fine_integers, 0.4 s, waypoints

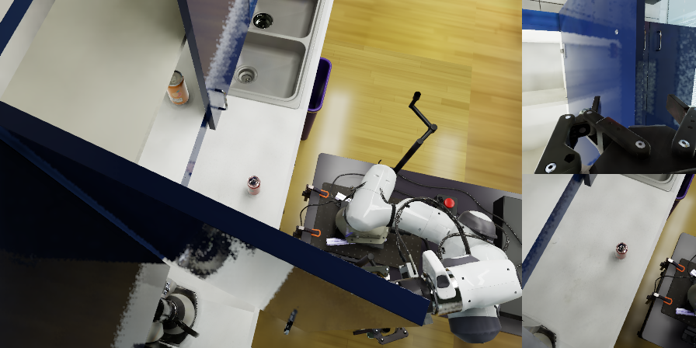R 109 438 828, 90 40 -15, -41 91 -1, 88. Camera 271 525 1711, 9 -36 -93, -97 -24 0
10940,43759,82765,-3616,16880,3046,8780

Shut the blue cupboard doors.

17897,47495,81757,-3608,16844,3047,8780
